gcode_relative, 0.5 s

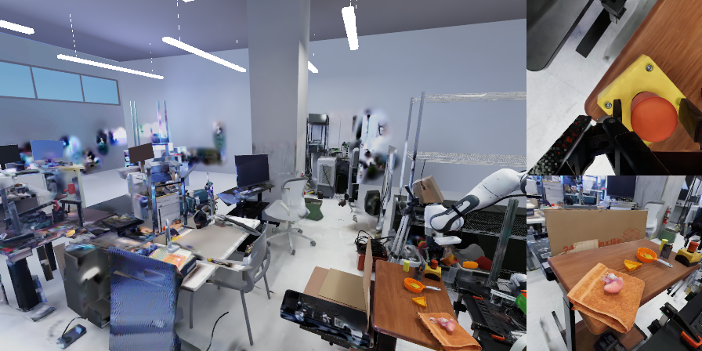R 474 -203 81, -11 14 -98, 77 63 0, 56. Camera 747 1379 888, 46 -86 -22, -88 -47 0

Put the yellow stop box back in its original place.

G91 G1 X0.0 Y0.0 Z0.0 A0.0 B0.0 C0.0 S11.7
